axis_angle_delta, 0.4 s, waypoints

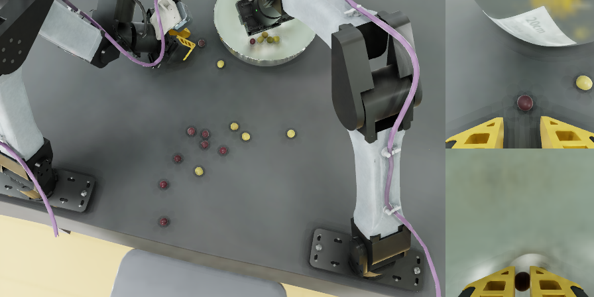R 427 -16 49, 32 24 -92, 57 -82 -1, 7. L 362 115 28, 47 -71 -52, -83 -55 0, 24. Camera -157 -78 858, 34 7 -94, 23 -97 0

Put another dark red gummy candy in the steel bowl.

right position: 0.3 -0.7 -0.8; rotation: -0.53 0.27 -0.80 1.9; gripper: 0.2
left position: 0.1 -0.3 0.7; rotation: -0.33 -0.85 -0.41 2.7; gripper: 2.4
